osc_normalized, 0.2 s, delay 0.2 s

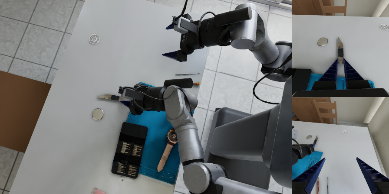R 435 -228 155, 80 10 -59, 14 -99 3, 103. L 545 2 15, 79 8 -61, 10 -99 0, 20. Camera 395 175 972, 6 -21 -98, -96 -28 0

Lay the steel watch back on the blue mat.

[0.000, 0.000, 0.000, 0.000, 0.000, 0.000, -1.00, 0.001, 0.000, 0.001, -0.005, 0.004, 0.003, 0.37]
